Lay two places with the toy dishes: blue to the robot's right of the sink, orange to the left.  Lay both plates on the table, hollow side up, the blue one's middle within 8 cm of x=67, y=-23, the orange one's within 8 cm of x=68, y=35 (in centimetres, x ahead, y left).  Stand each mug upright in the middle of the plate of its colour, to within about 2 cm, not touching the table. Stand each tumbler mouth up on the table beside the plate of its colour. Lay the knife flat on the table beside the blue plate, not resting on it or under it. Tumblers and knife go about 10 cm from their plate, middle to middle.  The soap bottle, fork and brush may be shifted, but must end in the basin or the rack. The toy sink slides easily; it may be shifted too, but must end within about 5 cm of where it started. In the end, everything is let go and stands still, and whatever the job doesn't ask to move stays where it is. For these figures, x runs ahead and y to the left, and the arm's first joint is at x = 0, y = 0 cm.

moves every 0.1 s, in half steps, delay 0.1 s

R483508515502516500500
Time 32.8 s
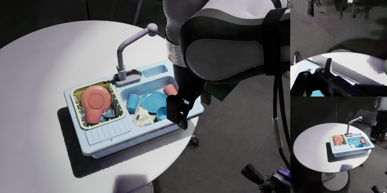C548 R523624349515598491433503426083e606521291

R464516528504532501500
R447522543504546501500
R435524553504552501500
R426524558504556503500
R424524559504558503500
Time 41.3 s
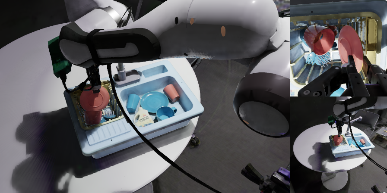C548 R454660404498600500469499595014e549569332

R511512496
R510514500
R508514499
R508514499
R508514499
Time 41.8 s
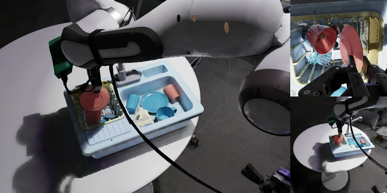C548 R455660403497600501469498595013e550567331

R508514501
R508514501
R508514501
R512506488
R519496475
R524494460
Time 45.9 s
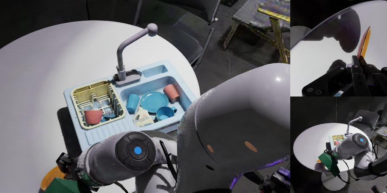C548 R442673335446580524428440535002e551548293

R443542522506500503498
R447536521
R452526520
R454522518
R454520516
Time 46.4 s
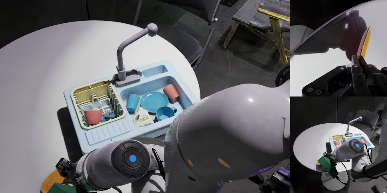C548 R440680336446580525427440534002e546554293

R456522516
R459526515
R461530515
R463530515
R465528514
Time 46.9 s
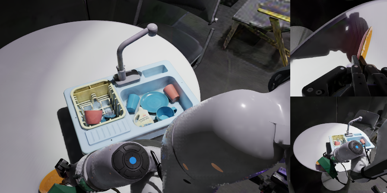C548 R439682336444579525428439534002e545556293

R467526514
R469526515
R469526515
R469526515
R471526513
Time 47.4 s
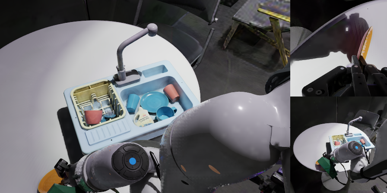C548 R438682337444579525429438534002e544557293

R475524512
R477524512
R477524512
R477524512
R477524512503500496522
R479524512503500496522
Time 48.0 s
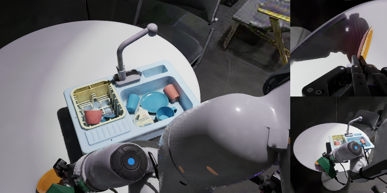C548 R437682337443579525429438534002e544558293

R477522512502500498520
R472504509502500500511
R468486506
R500500500500500500500
hold
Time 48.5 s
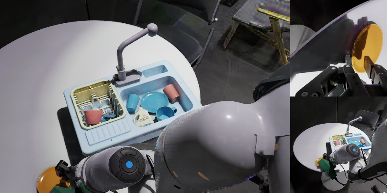C548 R437687338445580526428439534023e542561293

R504500499
R504500499
R508478491498502500500
R513454486498504500500
R517424483489514494500
R524394480480524488500
R524368480473532483500
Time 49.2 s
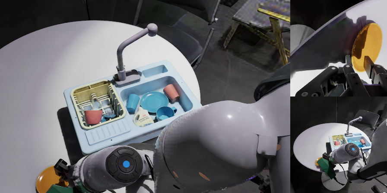C548 R437686338447581526428441537023e543559293

R522352480467534480500
R520354491467536480500
R512364500467536480500
R512398523467534480500
R513428541467534482500
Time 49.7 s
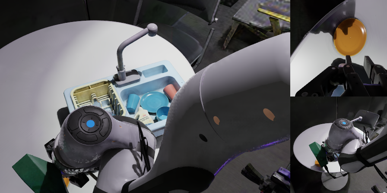C548 R439666338465591521434460563023e554545298

R517462562469534482500
R520482579469532482500
R511490561478520486500
R507492562478520488500
R505492564476522485500
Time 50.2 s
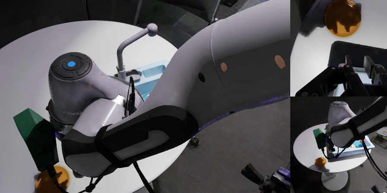C548 R444662350480597510447481583023e556545305

R499488549479516490500
R499480561478518488500
R501476569476522487500
R498474555479518490500
R498470565479522490500
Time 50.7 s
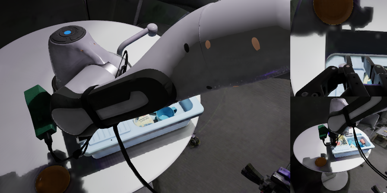C548 R448663362490599498459497591023e553550312

R501466571478526488500
R498468557482522489500
R498462567480524488505
R499460571478526488505
R497460562482522489500
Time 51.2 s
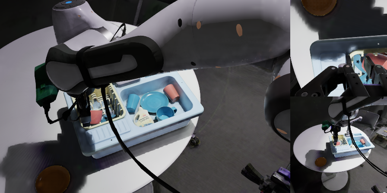C548 R451660373497599486473513595026e551558321

R494462566483522491500
R493466560485520491500
R492468553485520491500
R488472541491514494500
R485486526494510497500
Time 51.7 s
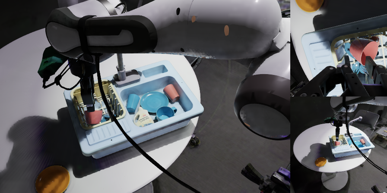C548 R454656383503597474487526596029e549570331

R484496511498506500500
R484500501
R486498497
R489494496
R489492496500504502500
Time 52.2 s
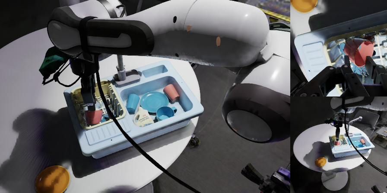C548 R454660386504596472490528595029e547578334

R488492498
R486488497
R486484499
R486480501
R486478501
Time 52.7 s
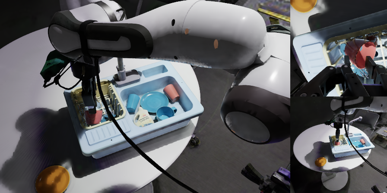C548 R454662385504596471491529595029e547579335

R486476501
R486476501
R487478502
R492484501
R496490501
R500494500
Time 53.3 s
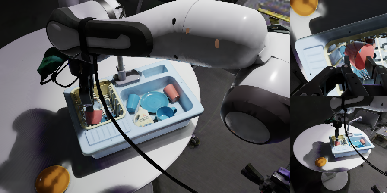C548 R452660385502596472492528595029e547579334

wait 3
R504502499
R504502499
R504502499
R504502499
R504502499
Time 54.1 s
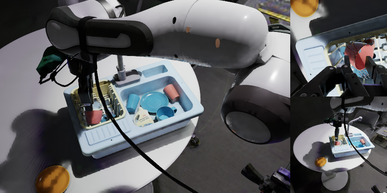C548 R452660385502596472492528596029e547578334

hold
hold
hold
hold
hold
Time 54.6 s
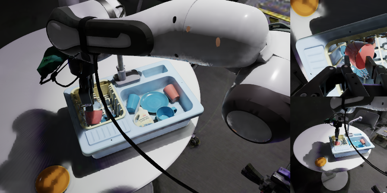C548 R452660385502596472492528596029e547578334

hold
hold
R502512498
R503520494
R504526491
R504520491
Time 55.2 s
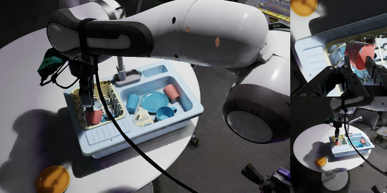C548 R452661385502596472492528596029e547577334

R504516491
R505512493
R505512493
R505514493
R504516491
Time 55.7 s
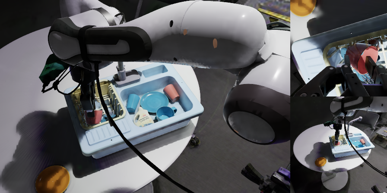C548 R453665383503596472493528596029e547576333

R503512492
R501506494
hold
hold
hold
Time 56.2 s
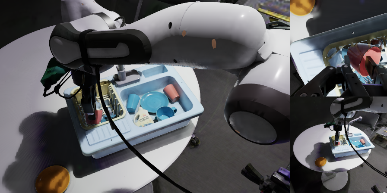C548 R453667382503596472494528596029e547575332

hold
hold
hold
hold
hold
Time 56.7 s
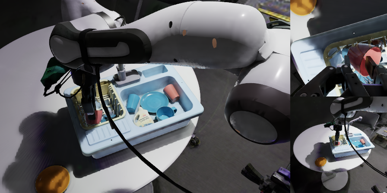C548 R453667382502596472492528596029e547575332

hold
R500500500500498500471
R500500500500498498471
R500500500500498498473
R500500500500500498483
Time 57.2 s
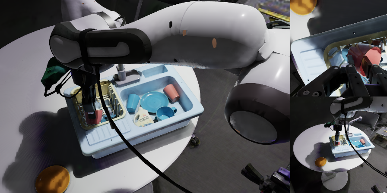C548 R453667382502596472491528596012e547575332

R502502502500500498492
R501502504500500498495
R502502502500500498495
R502502502500500498495
hold
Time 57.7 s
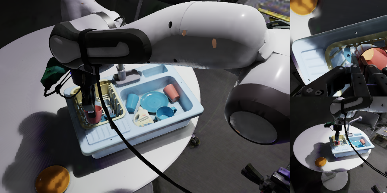C548 R453666382503596472491528596004e547575332

hold
hold
hold
hold
hold
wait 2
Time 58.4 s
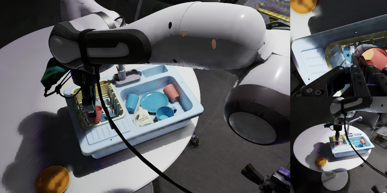C548 R454667382503596472491528595004e547575332

hold
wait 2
R498468502500500502495
R498434502502498502495
R496406499505486505495
R499388496509472508495
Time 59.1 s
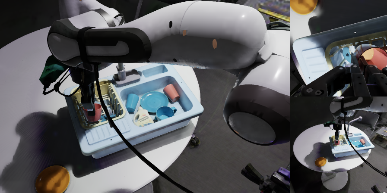C548 R453663383503596473490527596004e547575332

R485398473510460510495
R473416450512450510495
R456448429512446510495
R446470417514444511495
R457486435511456508495
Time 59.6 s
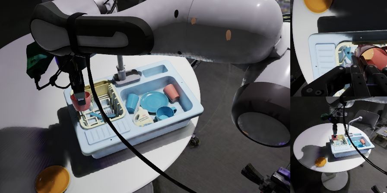C548 R447648379503598482467518593004e547570328

R454506443510458510495
R451518448510458512495
R455522459508462512495
R451538456508462512495
R447552456508462510495
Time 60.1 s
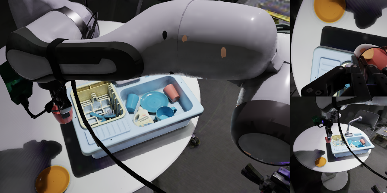C548 R438650369502599490446510583004e543570322

R442560453510460512495
R443560443510456512495
R445556433512452512495
R460540440510460512495
R479522427510458512495
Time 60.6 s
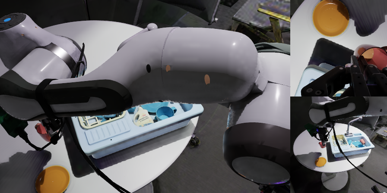C548 R428660360499600497428501569004e540574317

R499508416510456512495
R512496421509460508495
R533490408509460508495
R546486403509460508495
R552488416507466505495
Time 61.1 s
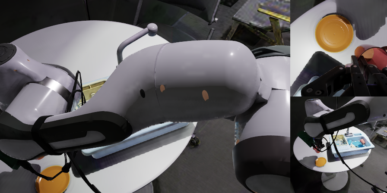C548 R423664348492600504415492552004e540570311

R562516428504472503495
R565538443504478503495
R559542458502484502495
R552548469500488502495
R545542474500490502495
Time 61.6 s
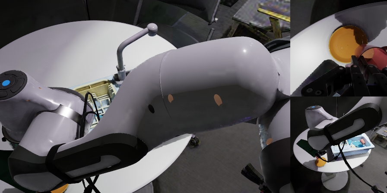C548 R428670339490599506409489541004e543561306

R540536479500492502495
R534528480499492504495
R530520481499492504495
R524516480500492502495
R522514482498492502495
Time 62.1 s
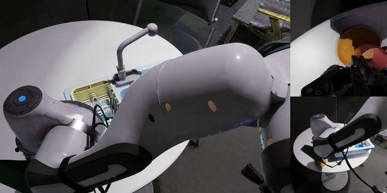C548 R432677338490599507409488540004e543561306

R517514483498494502495
R515516484499494504495
R513518484499494504495
R513518484499494504495
R511512484498494502495
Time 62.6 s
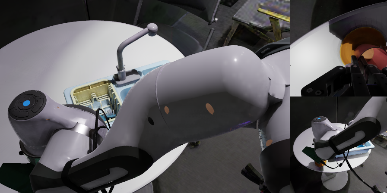C548 R433680338490599506409488540004e543562306

R511506484498494502495
R509502483498494502495
R509502485498494502495
R509502485498494502495
R509502483498494502495
R509502485498494502495
R511502486
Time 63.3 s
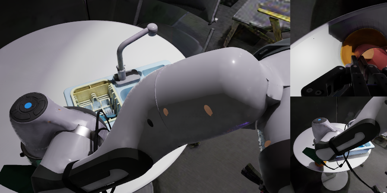C548 R433681337490599506409488539004e543562306

R512502490
R514500492
R511500494
R509500498
R504500501
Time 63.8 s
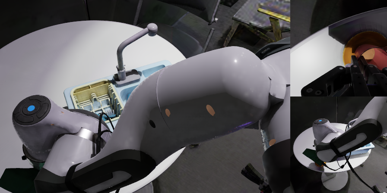C548 R434681335489599506408488537004e543561306

hold
hold
hold
hold
hold
R500498502502500500518
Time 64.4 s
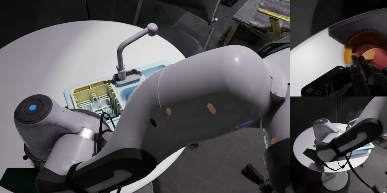C548 R435681335489599505408488537004e544560306

R500498502502500500518
R500498502502500500518
R495496503502500502509
R495494503
R495494503
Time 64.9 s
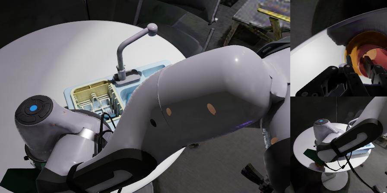C548 R435682335490599505408489537023e544560306

R495494503
R496496501
hold
hold
hold
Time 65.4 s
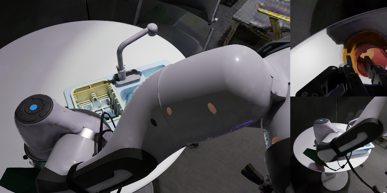C548 R434681335489599505408487537023e544560306

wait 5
R504464501
R506430499
R506390501
R508364499
R530374514499498494500
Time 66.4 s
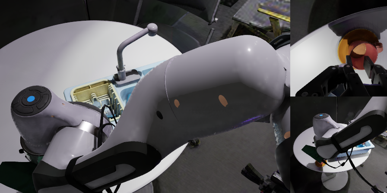C548 R433672336486599506408485537023e546556305

R549394529499496494500
R573438546499496494500
R585472556497496493500
R593494560497496495500
R568502539497496495500
